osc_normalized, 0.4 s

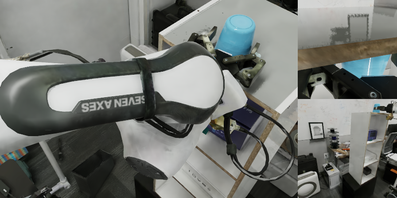R 658 -120 338, 97 25 0, -25 97 2, 88. Camera 197 -353 745, 43 46 -78, 73 -68 0

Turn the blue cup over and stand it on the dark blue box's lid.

[0.002, -0.001, 0.002, 0.000, 0.000, 0.000, -0.99]
